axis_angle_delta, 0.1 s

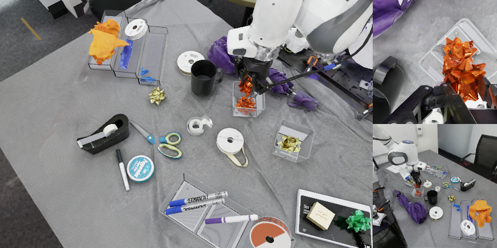R 455 -167 114, 0 1 -100, 6 100 1, 37. Camera 902 52 777, -31 -34 -89, -74 67 0

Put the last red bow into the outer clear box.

position: -0.8 0.5 -0.1; rotation: -0.32 0.15 0.94 1.7; gripper: 0.0
